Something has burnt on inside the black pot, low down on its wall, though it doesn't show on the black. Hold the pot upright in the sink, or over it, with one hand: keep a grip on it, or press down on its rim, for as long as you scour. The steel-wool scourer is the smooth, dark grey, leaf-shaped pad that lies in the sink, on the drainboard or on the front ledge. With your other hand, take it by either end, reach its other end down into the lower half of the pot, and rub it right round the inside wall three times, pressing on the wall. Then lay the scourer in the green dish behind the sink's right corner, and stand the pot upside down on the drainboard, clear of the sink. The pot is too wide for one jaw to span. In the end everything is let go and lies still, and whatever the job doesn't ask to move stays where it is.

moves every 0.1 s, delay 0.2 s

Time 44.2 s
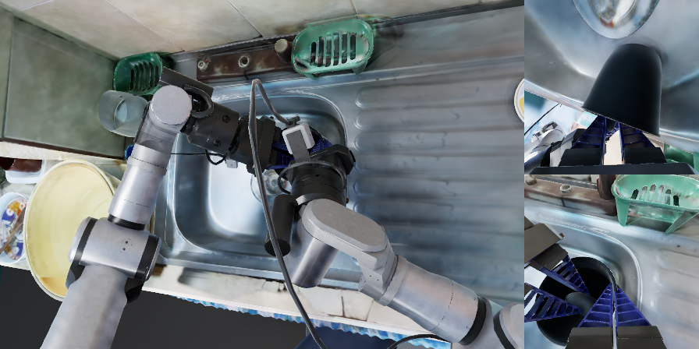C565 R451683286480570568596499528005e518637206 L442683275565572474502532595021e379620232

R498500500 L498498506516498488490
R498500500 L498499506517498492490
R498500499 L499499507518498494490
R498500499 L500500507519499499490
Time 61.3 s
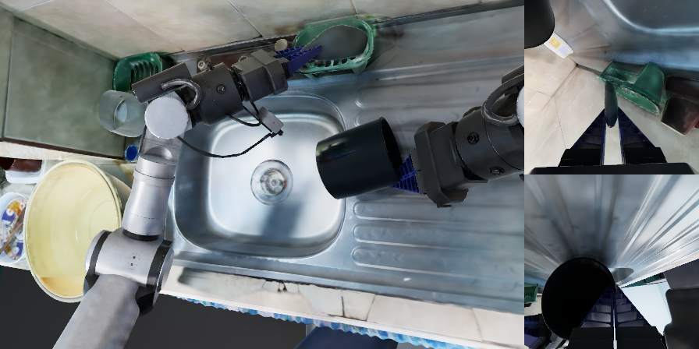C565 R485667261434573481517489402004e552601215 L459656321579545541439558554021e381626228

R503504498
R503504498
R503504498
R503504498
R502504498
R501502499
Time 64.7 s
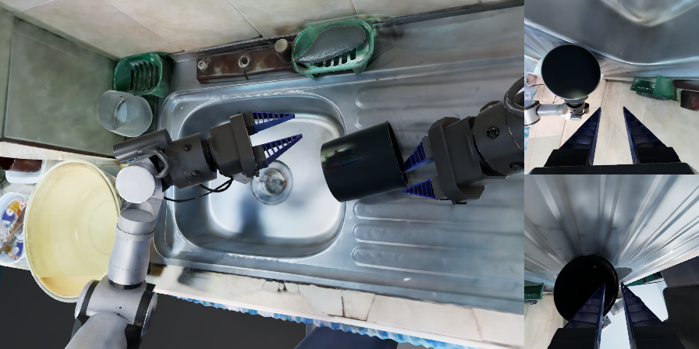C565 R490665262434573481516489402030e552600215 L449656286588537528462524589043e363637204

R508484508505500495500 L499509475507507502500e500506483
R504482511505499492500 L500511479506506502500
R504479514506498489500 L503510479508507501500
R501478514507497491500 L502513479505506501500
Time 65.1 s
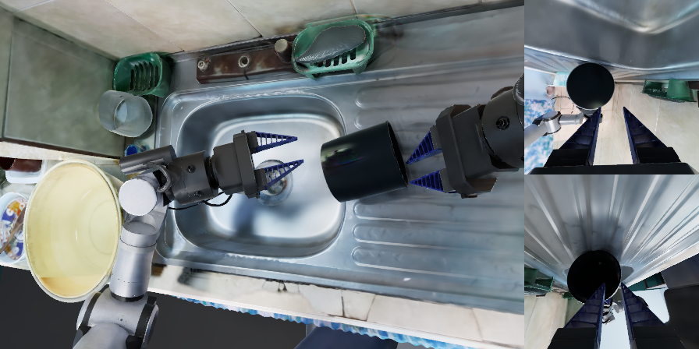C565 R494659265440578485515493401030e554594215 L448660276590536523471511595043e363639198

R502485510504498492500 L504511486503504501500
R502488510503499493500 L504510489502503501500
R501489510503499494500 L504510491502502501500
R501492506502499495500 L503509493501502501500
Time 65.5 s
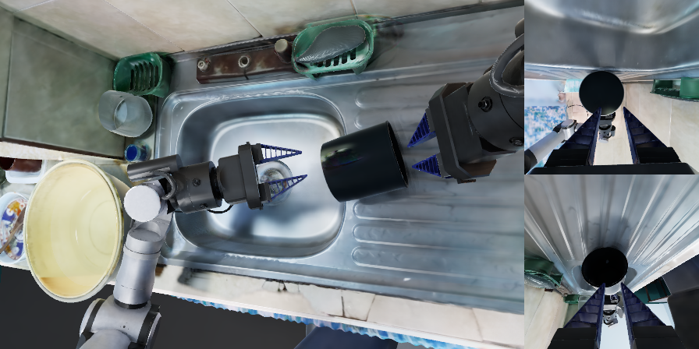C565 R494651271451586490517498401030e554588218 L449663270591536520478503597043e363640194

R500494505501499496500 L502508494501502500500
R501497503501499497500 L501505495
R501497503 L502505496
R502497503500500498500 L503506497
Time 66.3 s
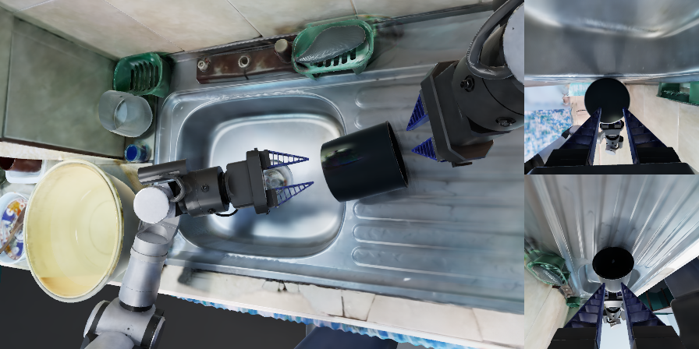C565 R495645276458591493518501402030e551584222 L451667268592535518480500598043e365641193

L501502498
R501502499 L500502498
L500502498
L500501498
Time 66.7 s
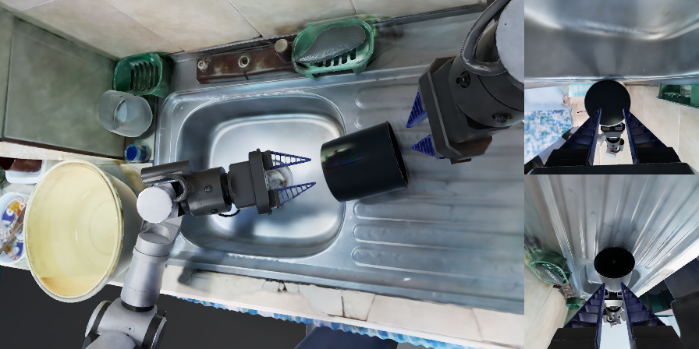C565 R495644276460591493519501402030e550583223 L451668267592535518480500598043e365641193

L500501498
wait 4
R500500500500500500540 L500501500501501501540
R500500500500500500540 L500501500501500500540
R500500500500500500534 L500500500500500500535
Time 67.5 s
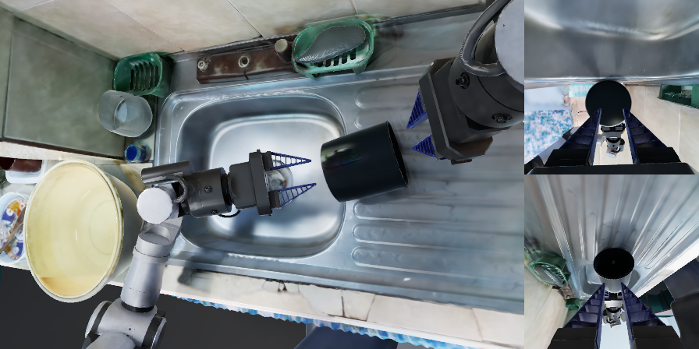C565 R495645276460591493519500402037e550583223 L451669267592536518481500598050e365641193

R500500500500500500515 L500500501500500500516
R500500500500500500505 L500499501500500500506
hold
hold
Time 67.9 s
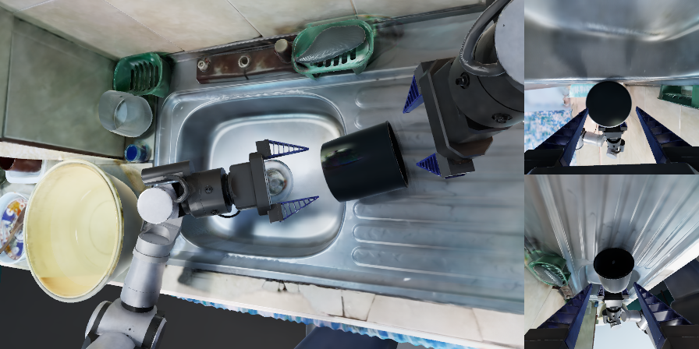C565 R495645276460591493519500402077e550583223 L451669267592536518481500598091e365641193

hold
R500500500 L502504499
R501500499500499500500 L503508499
R501500498500498500500 L507516497500498500500
R501499498500498500500 L510522496
R501499499500498500500 L515522495499498500500
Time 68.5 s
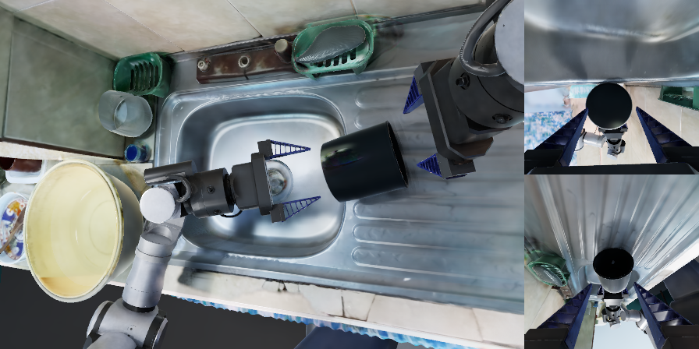C565 R495645276460592492520500402077e550583223 L452670267592536518481499598091e366642193

R501500499500498501500 L516519498
L520511500499499499500
L521506503
L521501505
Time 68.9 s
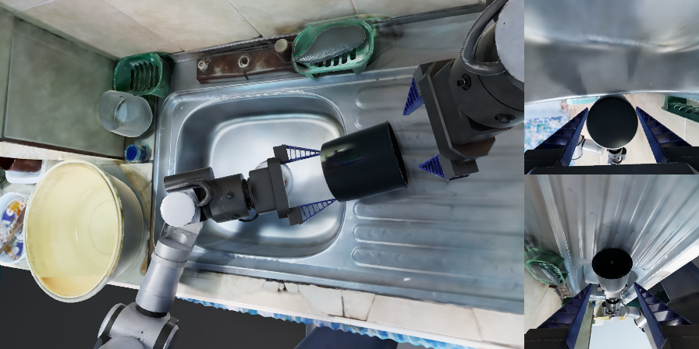C565 R496645275461591491523501403077e550583223 L458678266591536521478499598091e371644191

L519501504
L514500503e499498508
L510500502e496497507
L505491501
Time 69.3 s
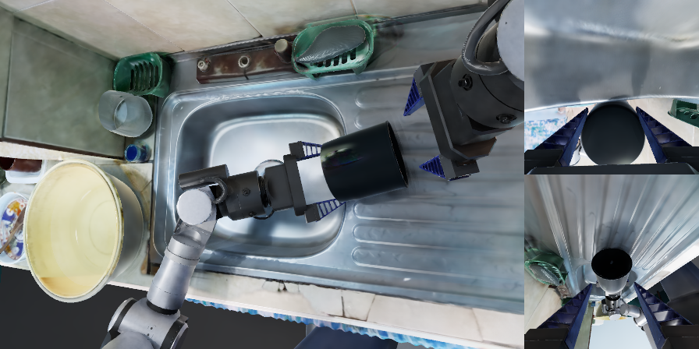C565 R496645275460591491523500403077e550583223 L466679268591535521477500597091e375645193

L505479500
L507472502
L510473502
L510475502
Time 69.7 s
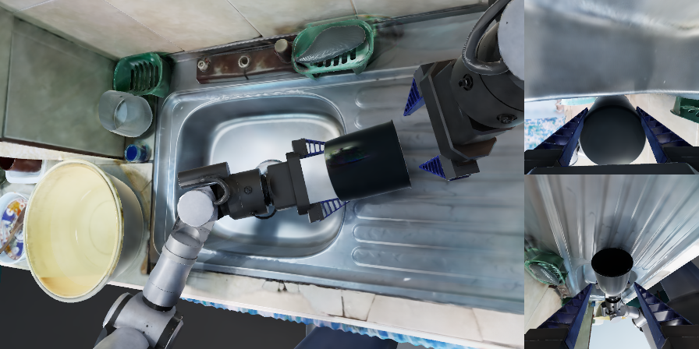C565 R496645275460591491523501403077e550583223 L468675268591536521477501597092e373644195

L511476502
L512478503
L512480503e498496511
L513482503e499496511
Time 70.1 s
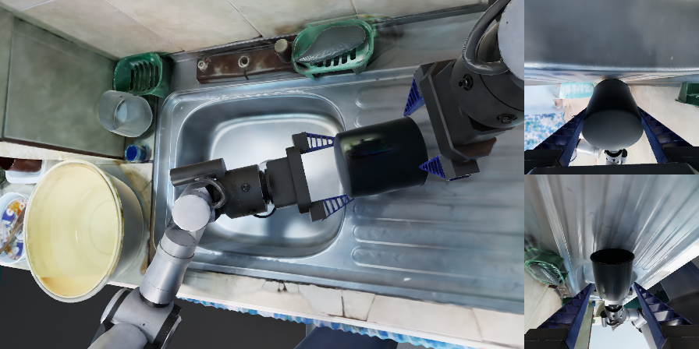C565 R496645275460591491523501403077e550583223 L472666269591536521477501597093e373643198

L514483504
R506501502 L516485504
R512502503 L517486503
R517506505 L518490503
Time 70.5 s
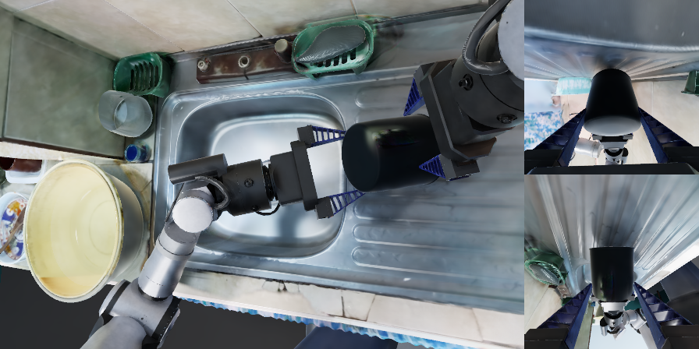C565 R496645275460591491523501403077e550583223 L476660270591537521477500597093e373641201

R519509505 L518492504
R519510505 L518496504
R518511505 L517498503e504496512
R516512504 L516499503e503495512
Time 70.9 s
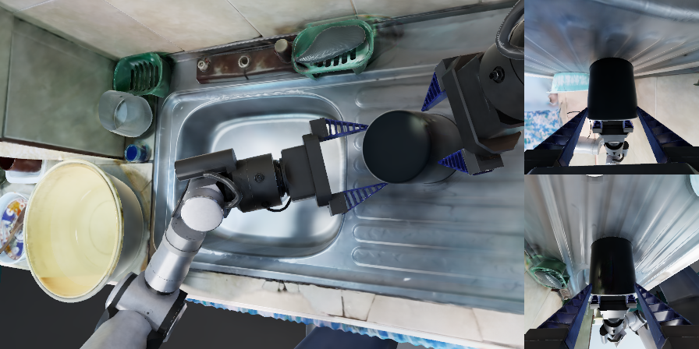C565 R503647277460591491523501403077e550584223 L483656272591536521477500597093e377641206

R516513503 L515500503
R515513503 L514501503
R514514503 L513501502
R512513503 L506501500
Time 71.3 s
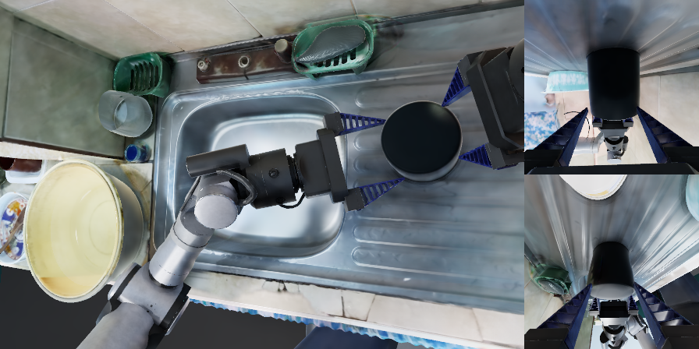C565 R509651279460591492523501403077e550586223 L490655273591536521477500597093e380640210

R511512502 L500500498e491495505
R510511501 L492497497e484495504
R509510501 L488495496
R508507501 L481491494
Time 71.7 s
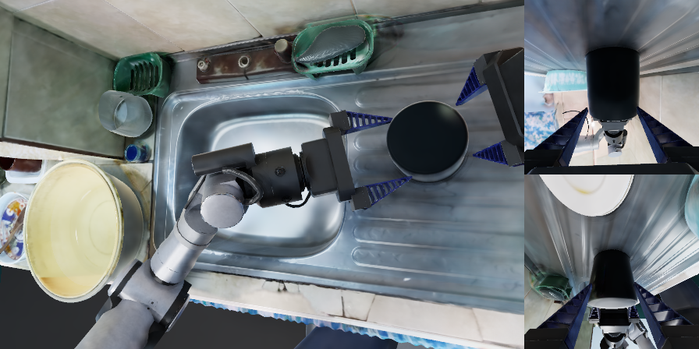C565 R514656280460591492523501403077e549587224 L491655273591535521477500597093e380639211

R508503502 L473490493
R508492499e502490500 L469488493
R507484497e506486497 L470488492
R507484497 L474489493
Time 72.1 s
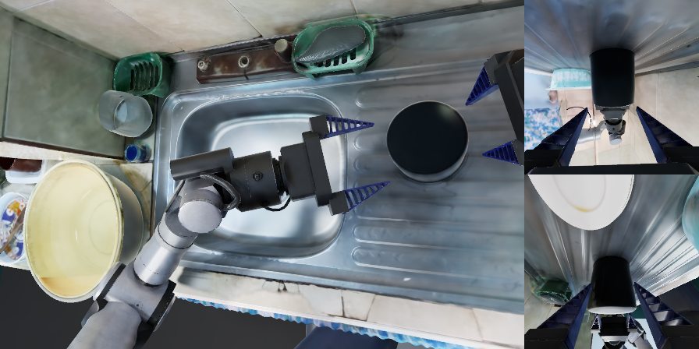C565 R517657280459591491523500403077e548588224 L482651271591536521478500597093e372637209

R502492498 L485494496
R501489498 L490496497
R501485497 L489496496
R501484497 L488496497
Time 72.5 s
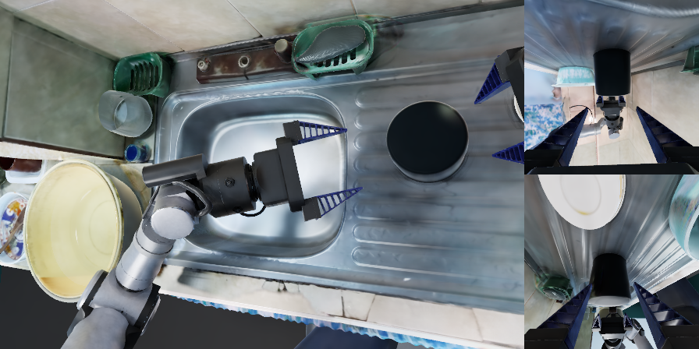C565 R519652279460591491523500403077e550584223 L474648269591535521478500597093e365636206

R500488497 L490497498
R500490498 L492498498
R500492499 L494498498
R500493499 L495498498
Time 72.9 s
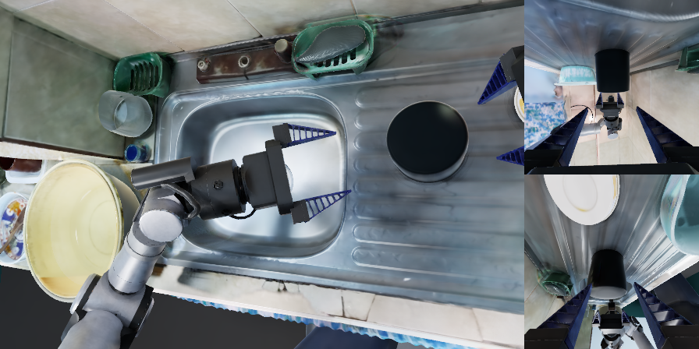C565 R519647277460591491523500403077e552582221 L470646268591535521478500597093e362635205

R500493499 L495498499
R500493499e501490499 L494499499
R499493499e501490499 L494499499
R502496499 L496499499
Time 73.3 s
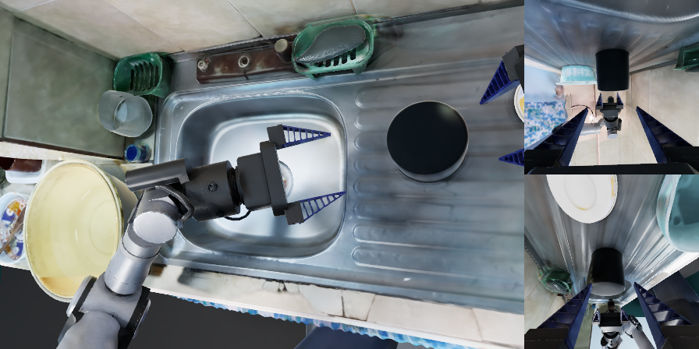C565 R519645277460591491523500403077e552580221 L468645268591535521478500597093e360635204

L498500499
hold
hold
hold
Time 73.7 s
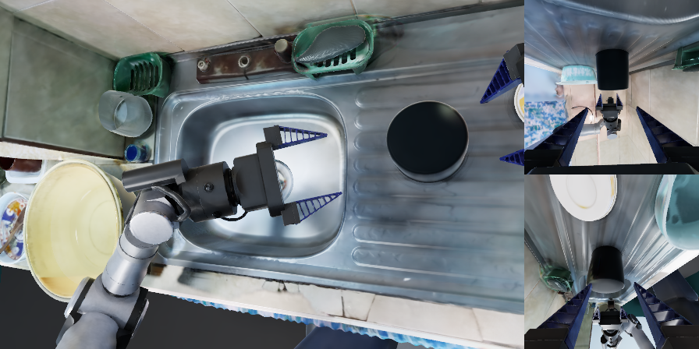C565 R520643277460591491523501403077e553578220 L467645268591535521478500597093e359635204

hold
hold
hold
hold
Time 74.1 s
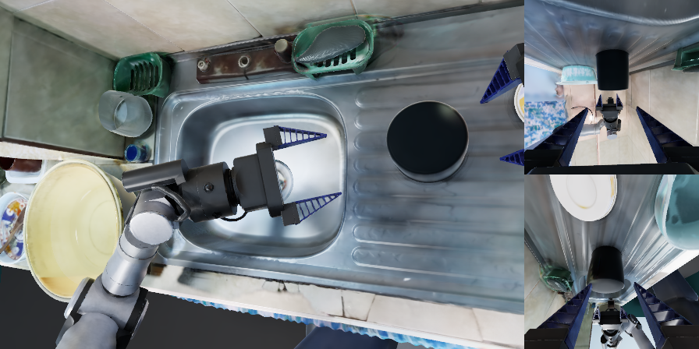C565 R520643277460591491523501403077e553578220 L467645267591536521478500597093e359635204

hold
hold
hold
hold
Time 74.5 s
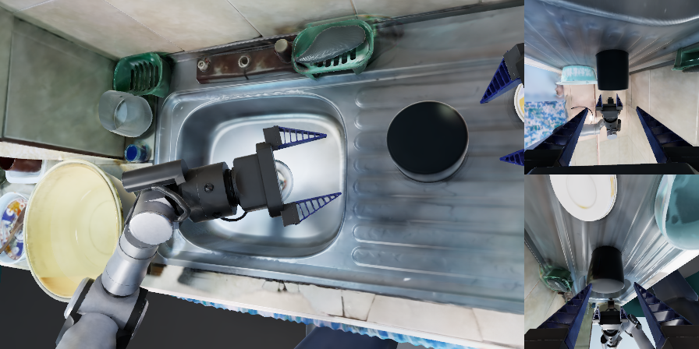C565 R520643276460591491523501403077e553578220 L467645267591536521478500597093e359635204

hold
hold
hold
hold
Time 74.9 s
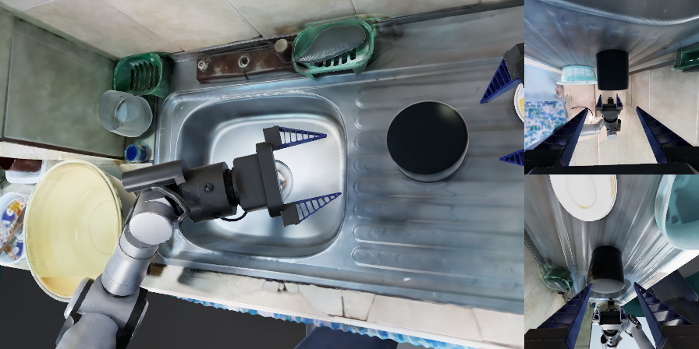C565 R520643276460591491523501403077e553578220 L467645267591536521478500597093e359635204

done
